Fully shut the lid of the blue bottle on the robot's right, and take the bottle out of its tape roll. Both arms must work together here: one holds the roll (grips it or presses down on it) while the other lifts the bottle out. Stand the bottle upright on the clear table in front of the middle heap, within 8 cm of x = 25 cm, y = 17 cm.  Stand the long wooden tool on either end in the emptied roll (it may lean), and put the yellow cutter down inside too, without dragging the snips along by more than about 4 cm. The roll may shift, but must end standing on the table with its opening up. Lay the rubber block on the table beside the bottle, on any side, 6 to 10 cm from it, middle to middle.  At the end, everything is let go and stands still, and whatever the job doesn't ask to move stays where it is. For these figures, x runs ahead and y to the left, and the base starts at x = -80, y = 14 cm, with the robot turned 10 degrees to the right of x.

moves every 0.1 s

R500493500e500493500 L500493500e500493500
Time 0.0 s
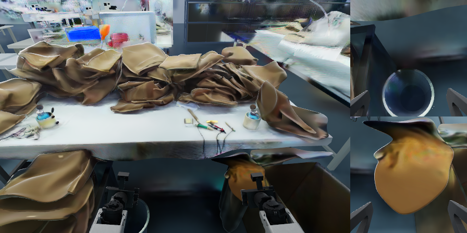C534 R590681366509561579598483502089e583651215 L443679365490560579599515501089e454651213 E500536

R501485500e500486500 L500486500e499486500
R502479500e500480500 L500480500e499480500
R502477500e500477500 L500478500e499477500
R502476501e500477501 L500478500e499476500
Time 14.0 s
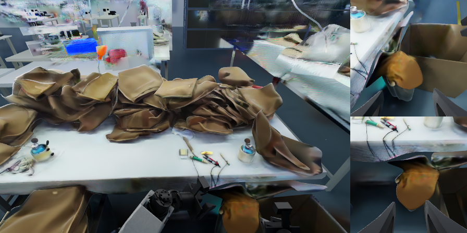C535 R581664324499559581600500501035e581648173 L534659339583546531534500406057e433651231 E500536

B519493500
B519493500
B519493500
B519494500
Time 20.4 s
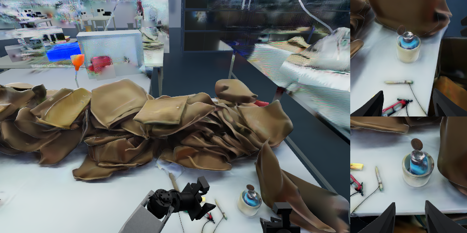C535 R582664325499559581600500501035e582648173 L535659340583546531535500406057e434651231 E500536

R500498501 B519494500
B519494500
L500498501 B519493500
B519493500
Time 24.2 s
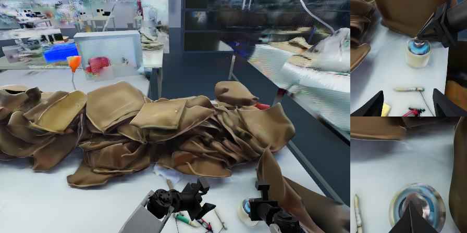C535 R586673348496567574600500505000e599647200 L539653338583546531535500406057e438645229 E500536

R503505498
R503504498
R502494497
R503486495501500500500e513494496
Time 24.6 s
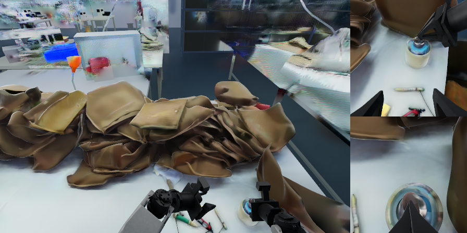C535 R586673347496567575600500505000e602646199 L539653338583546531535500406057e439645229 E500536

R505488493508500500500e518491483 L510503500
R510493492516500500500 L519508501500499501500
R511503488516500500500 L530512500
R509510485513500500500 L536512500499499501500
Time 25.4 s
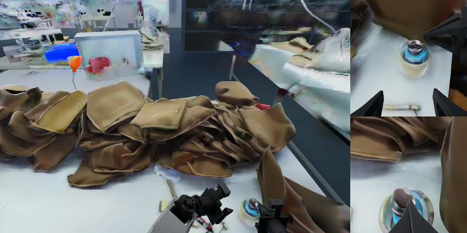C535 R591672343495537593600501505000e607642185 L558663338581549533537500407057e453647232 E500536

R510514495503500499500 L530510502500499501500
R511520496 L530511505
R509514498 L520506505
R507511498 L519504504
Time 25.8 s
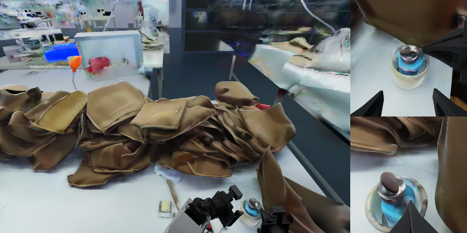C535 R594679342495536593600500505000e608641184 L568667339580550532538499407057e461648233 E500536

R506509499 L518506506
R505507499 L512505507
R504506499 L513502505
R501503499 L513503505
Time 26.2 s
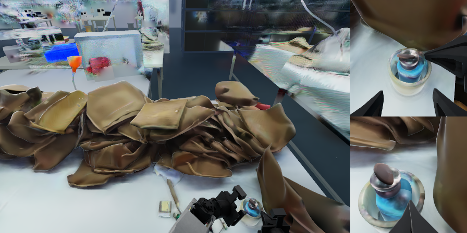C535 R595682341495536593600500505000e608641184 L572670341580550533538500408057e464647235 E500536

R501503499 L513503506
R501502499 L509501503
R501502500 L507500503
R500502499 L506501504
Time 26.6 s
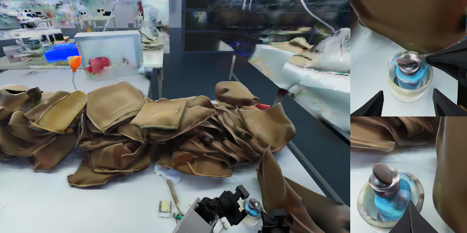C535 R596682341495534594600500505000e608641184 L575672342580550533538500408057e467647237 E500536

R501504499 L507502504
R500505498 L508500503
R500506498 L508501503
R500506498 L507501503
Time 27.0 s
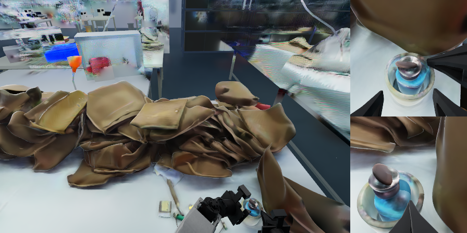C535 R596682341495533594600500505000e608641184 L577673343580550533538500408057e469647238 E500536

R500506498 L504499502
R500506498 L502497501
R500506497 L501497501
R501505497 L501497501
R501505497 L501497501
R501505497 L501497501
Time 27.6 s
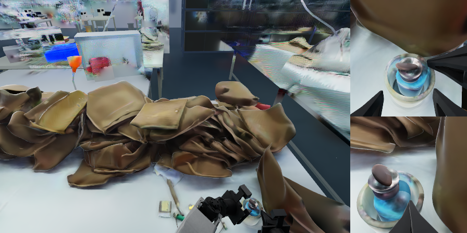C535 R596682342495533594600500505000e608641185 L578674344580550533538500408057e470646238 E500536

R500505497 L500498500
R501505497
R501504497
R501505497
R500505497 L506501501
R501505497 L511504503
R500505497 L517507504
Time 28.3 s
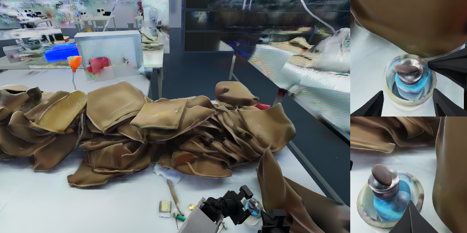C535 R596682342495533594600500505000e608641185 L581675344580550533538500408057e472646239 E500536

R501505497 L520507506
R500504497 L519507507499500500495
R500505497 L518506507499500500495
R501505497 L515504507500500500492
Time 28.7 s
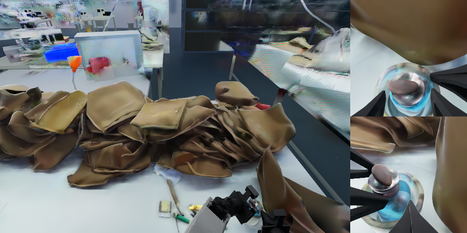C535 R596682342495533594600500505000e608641185 L587679346580550533538499408052e478645242 E500536

R501504497 L512504505500500500495e504494512
R501505497 L506501503500500500490e498495509
R500505497 L501498502500500500493
R500505497 L496498503
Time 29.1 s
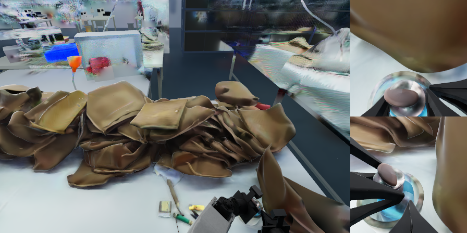C535 R596682342495533594600500505000e608641185 L591680347580550533538500408040e480644245 E500536

R501504497 L498499501
R501505497
R501505497 L498499501
R500505497 L499498501500500499493
R500505497 L499498501500500500493
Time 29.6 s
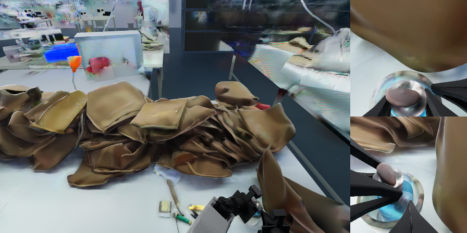C535 R596682342495533594600500505000e608641185 L591680348580550533538500408037e479644245 E500536

R500505497
R501504497
R501505497
R500505497 L499498501500500500490
R500505497 L498497502
R501505497 L497486503
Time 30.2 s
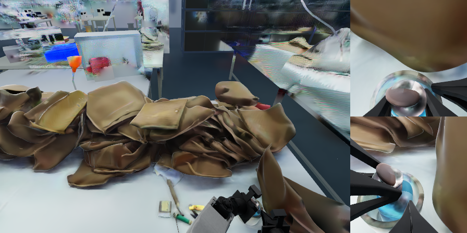C535 R596682342495533594600500505000e608641185 L590680348580550533538500408037e479644245 E500536

R501505497 L496476505
R500504497 L497458505e488496509
R501505497 L500443505e489495512
R500505497 L502434505502500498490
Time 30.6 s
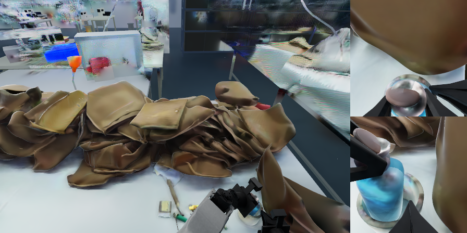C535 R596682342495533594600500505000e608641185 L588667349579552533539499408037e475643248 E500536

R501505497 L503435504
R501505497 L504458501
R501505497 L503481500
R500505497 L501495500
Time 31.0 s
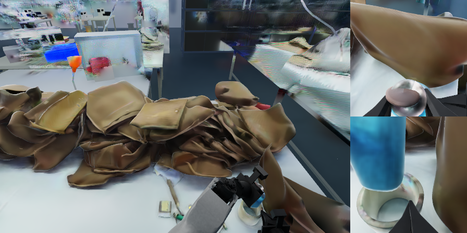C535 R596682342495533594600500505000e608641185 L589654349580550534539500408037e475642250 E500536

R500505497 L501498500
R501505497 L501497500
R501505497 L501496500
R501505497 L501496500
R501505497 L501496500
R500505497 L501497500
R500505497 L501497500
R500505497 L501497500
R501504497 L500497500
R501504497 L500498500
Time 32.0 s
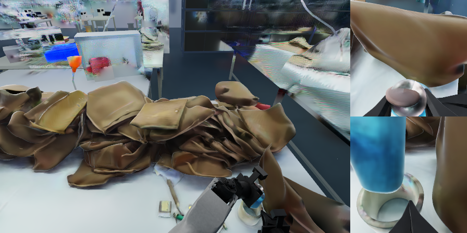C535 R596682342495533594600500505000e608641185 L589654350580550533539500408037e475642250 E500536

R501505497
R500505497
R500505497
R501505497 L487499500
R501505497 L473499501
R499497495 L462499501
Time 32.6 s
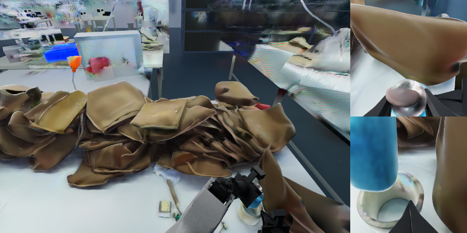C535 R596682342495533594600500505000e608641184 L584652349581549533538499407037e471643249 E500536

R498490493 L455504504
R496483492 L457503502
R497484495 L474501499
R495478498501499500514 L475501499
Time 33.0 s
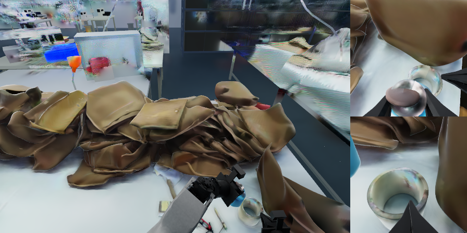C535 R594681338495537593600500506000e608640182 L569654350580550534539500408037e460644247 E500536

R493473499501497500506 L471500498
R490467499501496499500 L462499499
R495477500 L469504503
R492485502499495499506 L470505502
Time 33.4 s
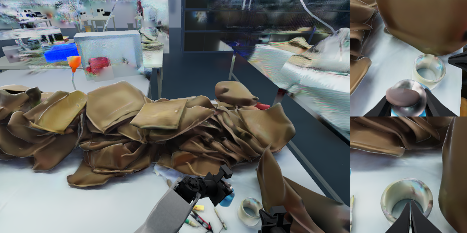C535 R590674338491538592599499510002e611639181 L558654351580550534540500408037e452643245 E500536

R487490504497491498506 L470503499
R484488507497489497505 L464502497
R491485508500493498500 L471504501
R490485509499493498507 L470505502
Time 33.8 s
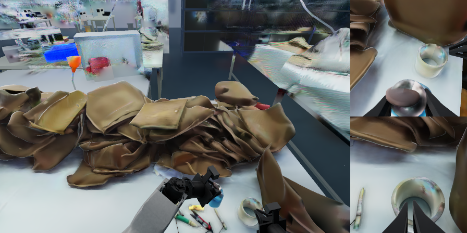C535 R586674338482543588598497521007e616638185 L547655350580550534539500408037e444643242 E500536

R485490508497491498506 L469504500
R481490509497488497500 L464503499
R491487510500493498500 L471505501
R492488510499493497507 L470506500
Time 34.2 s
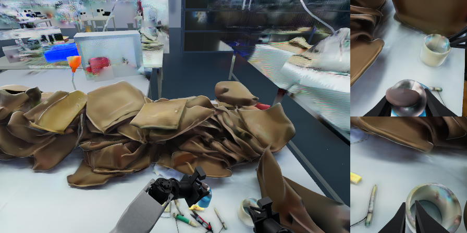C535 R580673340473549583594495533012e622637190 L535656351580550534539500408037e436642239 E500536

R485491508497491497507 L469504499
R480492508496488497500 L463504498
R492488510500493498500 L471505501
R494488511500493498507 L471505501
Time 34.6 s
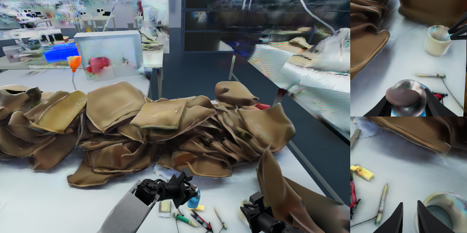C535 R574673342464554576589495545018e626636197 L524658350580550534539500408037e429640236 E500536

R487491509497491497507 L470503499
R482494508496488497500 L463504499
R491488511500493498500 L471505501
R493488511499493497506 L471505501
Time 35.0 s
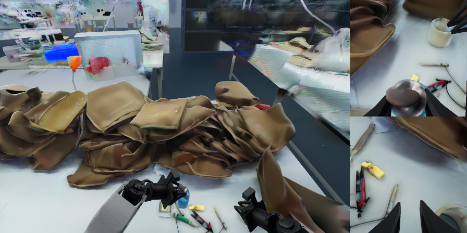C535 R568673343457559568583495556024e630635205 L513659351580550534539500408037e423638234 E500536

R488491509497491497506 L468505499
R482492509496488497500 L462505499
R492488511500493498500 L470506501
R493487512500493498507 L471505501
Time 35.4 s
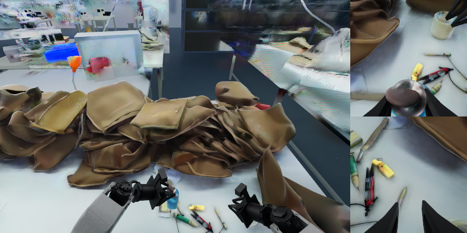C535 R563673345451564559575496566029e633633214 L502660350580550534539500408037e417635231 E500536

R488492509498491497507 L467506500
R483495508496488497500 L462504499
R492488512500493498500 L470505501
R494488513501494498505 L470506501
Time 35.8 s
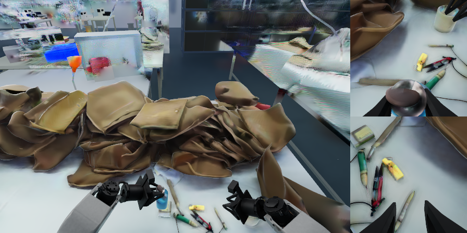C535 R558673347446569549566497575034e635631223 L490661351580550534539500408037e411633229 E500536

R489493510499491497505 L467505499
R484498506496488497500 L462504499
R492491510500493498500 L471505501
R496490514501494498500 L470505501500500502490
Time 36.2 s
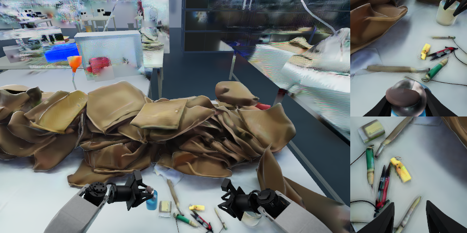C535 R553675348444573539556499583037e635629231 L479663350580550534539500408037e406630228 E500536

R491497510500490497500 L467505500
R486502508498488497500 L461504500
R492493511501493499500 L470503502
R494493513502493499506 L470504501
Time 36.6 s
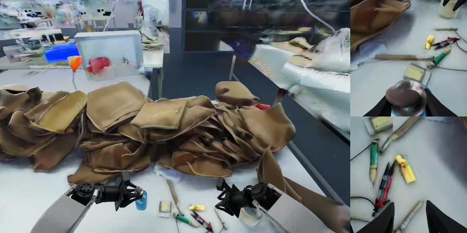C535 R550678349442576529545500589038e635627239 L468664351580550533538501407037e402627227 E500536

R491500509500489498506 L467504500
R488506508499487497500 L461504500
R493496512501493499500 L471503501
R492496513502492499500 L470504501
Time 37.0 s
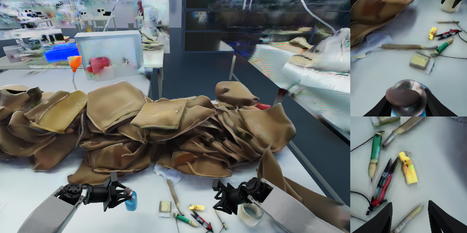C535 R548682350442579519533501594042e634625247 L456666351580550533538501407037e399624226 E500536

R489504508501488498500 L468504500
R488508509501487498500 L463505500
R487509511501486498500 L461512501
R487509512501485498500 L465514501e499497501
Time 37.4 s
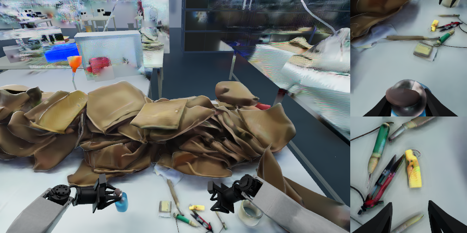C535 R545688351443582509518501598042e631624254 L446668350580549533537501407037e397623226 E500536

R489505512501488498500 L477512500
R491495509501494500500 L485512501
R494491506 L491513500
R496492502 L491512501
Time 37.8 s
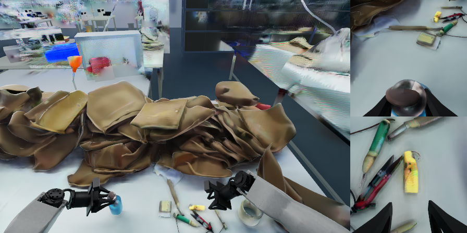C535 R543691354444583504508501600042e627623260 L438675350580550533538501407037e398623226 E500536

R496493501 L491509502
R496494501 L492506502
R496494501 L496504502
R497495500 L498504502
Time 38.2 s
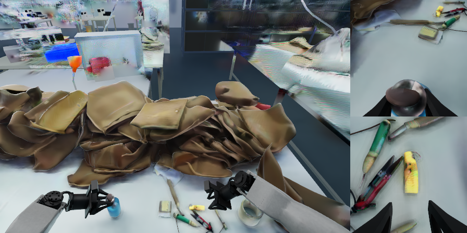C535 R543691354444583503508501600042e627623260 L436678350580550533538500408037e398624227 E500536

R498496500 L499506501
R498497500 L499506501500500500504
R498497500 L499505501
R499498500 L499502501500499500517
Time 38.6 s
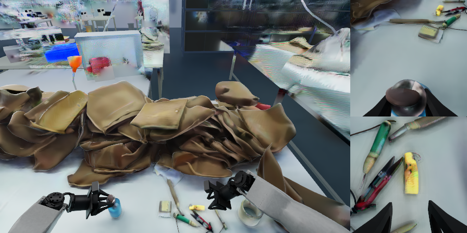C535 R543690354444583503507501600042e627623260 L437680350580549533538501407039e399625228 E500536

R499498500 L499500501500499500517
R500498500 L499501500499500501512
R500498500 L498501499
R500498500 L498500499
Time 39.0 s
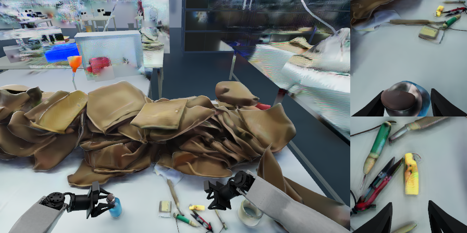C535 R543690354444583503507501600042e627623260 L437680351581549533538501407052e400625228 E500536

L498500500
hold
L499500500499500500523
L499499500500500500523
L499499500500500500513
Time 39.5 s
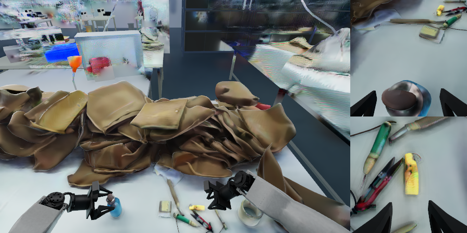C535 R543690354444583503507501600042e627623260 L436680351580549533538501407074e400625228 E500536

R500498500
hold
hold
hold
hold
hold
hold
L500498500
L500498500
L500498500
hold
hold
hold
hold
hold
L500498500
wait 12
R495505502501501500500
R490512503
R485519503500501500505
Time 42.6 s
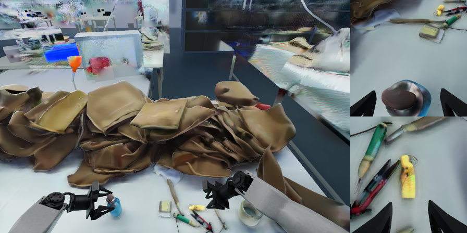C535 R541692355444582505508500600043e625624261 L436680351580549533538501407074e400625228 E500536

R485524501500501500505
R490522500
R495518498
R500514499
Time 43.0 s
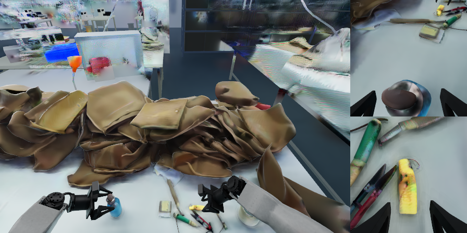C535 R537699356443582506509499600046e620627261 L436680351580549533538501407075e400625228 E500536

R501511499
R500508499
R498506498
R498504498499500500483
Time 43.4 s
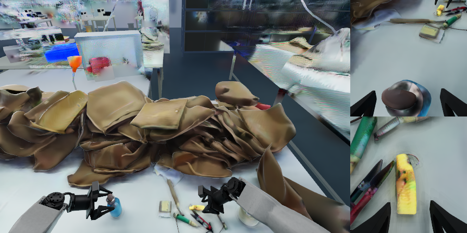C535 R538702356444582506509499600043e619627261 L436680351580549533538501407075e400625228 E500536

R500502498500500500483
R500502498500500500490
R500501498
hold
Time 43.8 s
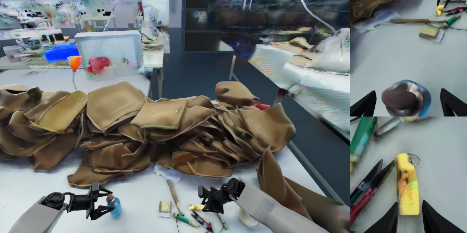C535 R537703356444582506509499600028e618627261 L436680351580549533538501407075e400625228 E500536

hold
R500500499500500500485
R500500499500500500485
R500499500500500500491
